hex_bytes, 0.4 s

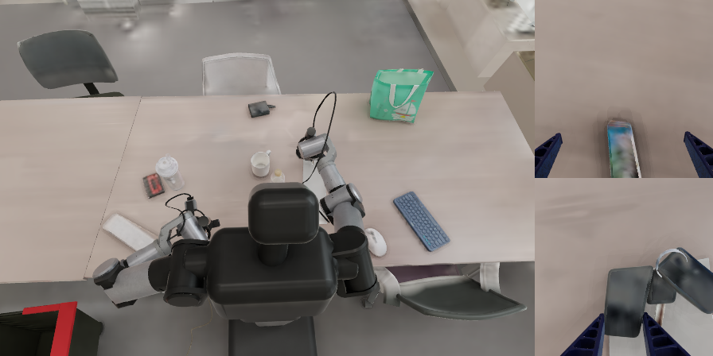R 208 1248 763, 3 90 44, 100 0 -8, 31. L -272 1217 402, -10 91 39, 97 0 25, 102. Camera 1309, 1 89 46, 100 -1 0

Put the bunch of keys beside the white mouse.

6478AD72F7CD7FD88CFFF800800800800800800004
